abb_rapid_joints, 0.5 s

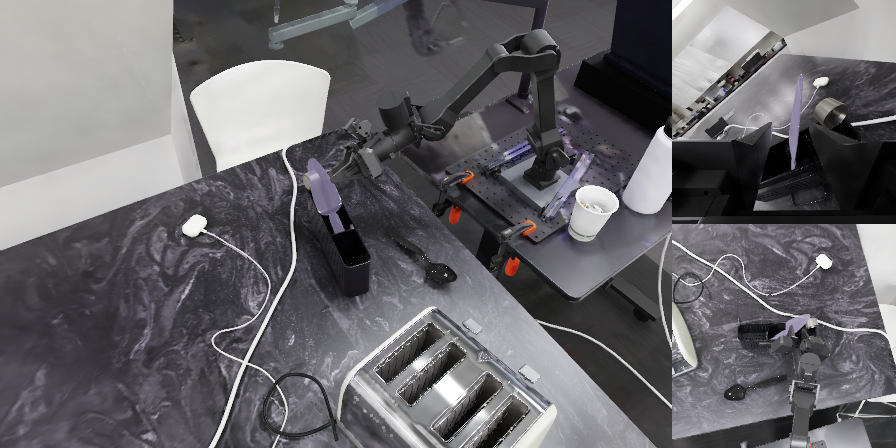R joints -24 110 58 32 -16 31, 501 -172 175, 94 -12 -33, -30 -77 -56, 43. Camera 974 548 981, -37 -56 -74, -84 55 1
MoveAbsJ [-24.2,110.1,57.8,32.3,-16.1,31.0], vmax, fine, tool0;
g_MoveTo 43.3;

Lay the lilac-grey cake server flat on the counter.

MoveAbsJ [-23.3,115.4,63.3,32.0,-15.3,31.3], vmax, fine, tool0;
g_MoveTo 0.0;
